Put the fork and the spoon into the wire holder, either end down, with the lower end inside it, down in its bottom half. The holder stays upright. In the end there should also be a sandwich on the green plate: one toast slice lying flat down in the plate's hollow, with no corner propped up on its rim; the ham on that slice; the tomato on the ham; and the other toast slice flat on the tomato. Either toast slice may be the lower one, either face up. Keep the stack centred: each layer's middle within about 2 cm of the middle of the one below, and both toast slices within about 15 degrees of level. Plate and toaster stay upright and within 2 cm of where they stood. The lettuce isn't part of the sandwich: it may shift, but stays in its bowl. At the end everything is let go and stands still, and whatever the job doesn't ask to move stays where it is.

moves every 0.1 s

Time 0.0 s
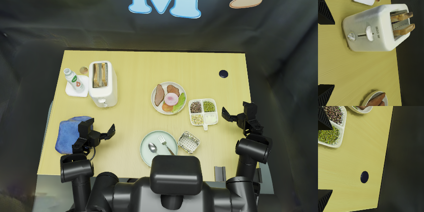C568 R592785366478558579596500527108e587778244 L425789345524558578596499472108e421773218

L507500496498506501460
L514500492497511502460
L522500487494518505460
L529500483493523506467
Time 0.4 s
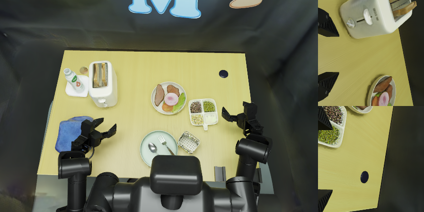C568 R592785366478558579596500527108e587778244 L432789341536564568588500452067e411768220

L531499481492525506483
L532500480492526506492
L531500481492525507500
L532500481492525506500
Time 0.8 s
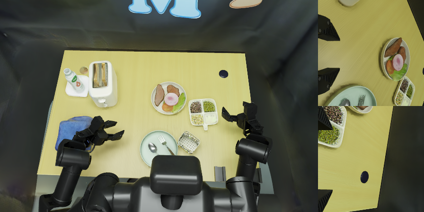C568 R592785366478558579596500527108e587778244 L446789333551575542564499423055e394757230

L532499481492526506500
L532499482493526506500
L533499482494526507500
L534499481495526507500
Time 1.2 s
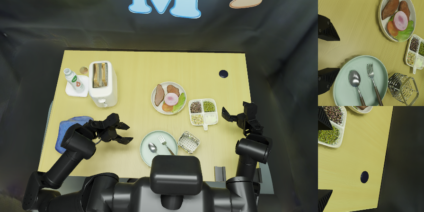C568 R592785366478558579596500527108e587778244 L461788324555582513531494405055e383745249

L535498480496527508500
L536498479497527509500e501478561
L537497479499527509500
L541497477500528509500
